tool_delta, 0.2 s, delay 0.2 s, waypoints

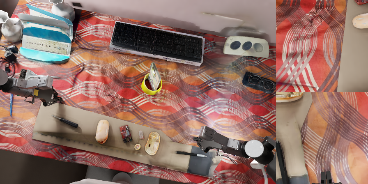R 315 836 69, -48 85 22, 41 0 91, 0. L -292 836 239, 59 81 -1, 0 -1 -100, 0. Camera 850, 7 95 32, 100 -7 0

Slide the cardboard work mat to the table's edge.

R497500506500500501500 L496499506500500500500
